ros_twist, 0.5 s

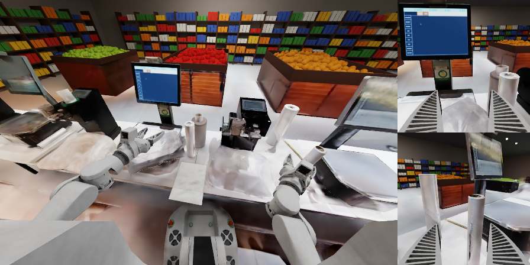R 256 -491 266, 66 -72 -21, -74 -67 1, 94. L 416 269 329, 94 -23 -24, -24 -97 0, 95. Base. Camera -98 26 775, 75 -1 -66, 0 -100 1

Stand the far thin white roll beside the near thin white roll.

right_twist: {linear: {x: 0.006, y: -0.069, z: 0.003}, angular: {x: 0.00, y: -0.02, z: -0.12}}
right_gripper: {position: 0.096}
left_twist: {linear: {x: 0.000, y: 0.000, z: 0.000}, angular: {x: 0.00, y: 0.00, z: 0.00}}
left_gripper: {position: 0.096}
cmd_vel: {linear: {x: 0.000, y: 0.000}, angular: {z: 0.000}}
